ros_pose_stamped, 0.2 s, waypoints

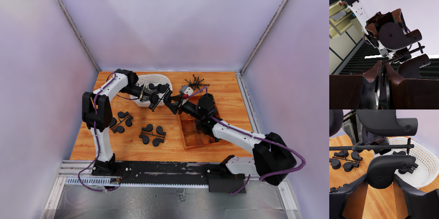R 302 -5 241, 54 84 1, 84 -54 6, 40. L 304 57 262, -27 -94 -19, 82 -33 46, 4. Camera -110 -2 853, 51 3 -86, 2 -100 -2
right_pose: {position: {x: 0.3021, y: -0.0046, z: 0.2412}, orientation: {x: -0.605, y: -0.358, z: -0.633, w: 0.322}}
right_gripper: {position: 0.0397}
left_pose: {position: {x: 0.3041, y: 0.0575, z: 0.2620}, orientation: {x: 0.711, y: 0.301, z: -0.399, w: 0.494}}
left_gripper: {position: 0.0036}

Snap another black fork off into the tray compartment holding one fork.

right_gripper: {position: 0.0000}
left_pose: {position: {x: 0.3043, y: 0.0573, z: 0.2621}, orientation: {x: 0.711, y: 0.300, z: -0.400, w: 0.495}}
left_gripper: {position: 0.0000}
